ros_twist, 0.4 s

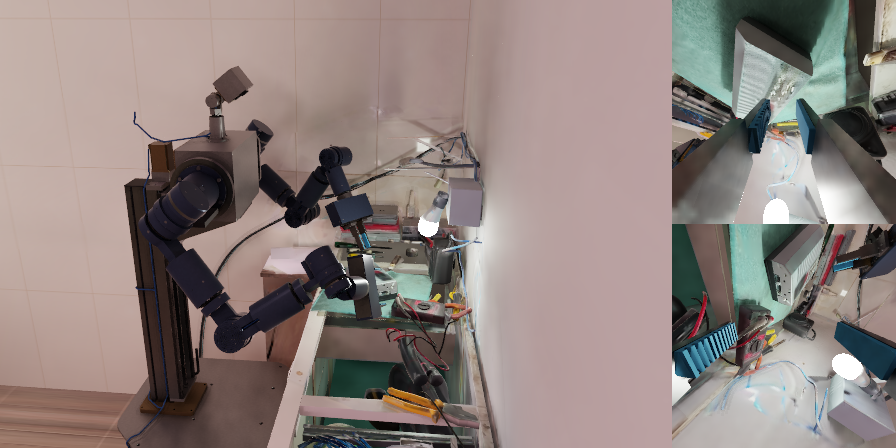R 490 -227 122, 28 87 -39, -20 46 87, 92. L 433 67 122, 42 -35 -84, 58 82 -5, 25. Camera 526 -1714 845, -10 93 -34, 99 10 0

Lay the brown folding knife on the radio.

right_twist: {linear: {x: 0.000, y: 0.000, z: 0.000}, angular: {x: 0.00, y: 0.00, z: 0.00}}
right_gripper: {position: 0.092}
left_twist: {linear: {x: 0.080, y: 0.048, z: -0.043}, angular: {x: -0.11, y: 0.37, z: 0.75}}
left_gripper: {position: 0.025}
